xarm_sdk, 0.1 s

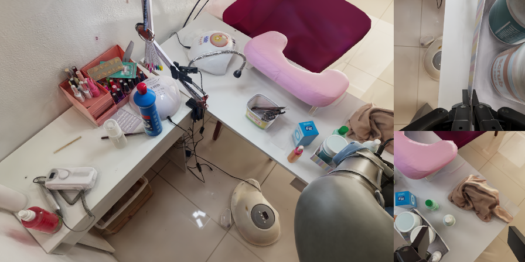R 376 -361 412, 45 0 -89, 2 -100 1, 88. L 277 -205 54, 29 14 -95, 76 -63 14, 3. Camera 53 306 867, 49 -3 -87, -5 -100 0
right.set_servo_cartesian([375.7, -361.0, 411.8, 179.4, -26.9, 1.2])
right.set_gripper_position(849)
left.set_servo_cartesian([276.6, -205.3, 54.3, 171.6, -16.8, 52.7])
left.set_gripper_position(32)

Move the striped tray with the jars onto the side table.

right.set_gripper_position(850)
left.set_servo_cartesian([278.8, -206.3, 6.6, 172.3, -16.7, 52.6])
left.set_gripper_position(0)
